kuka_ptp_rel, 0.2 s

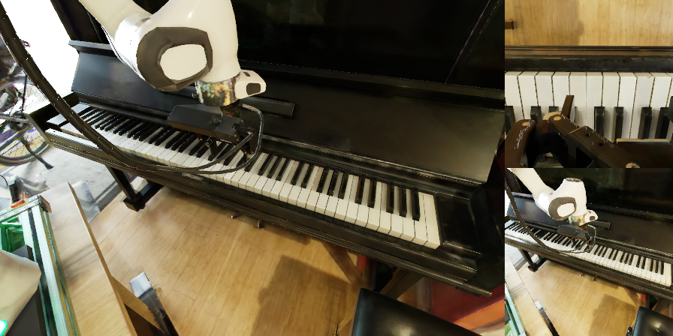R joints -6 15 2 -138 -1 155 -28, 493 -40 83, 0 -1 -100, -42 91 -1, 89. Camera 268 -412 476, 43 56 -71, 75 -65 -5

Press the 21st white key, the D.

PTP_REL {A1 0.03, A2 -0.01, A3 -0.11, A4 -0.01, A5 1.06, A6 0.07, A7 -0.84}
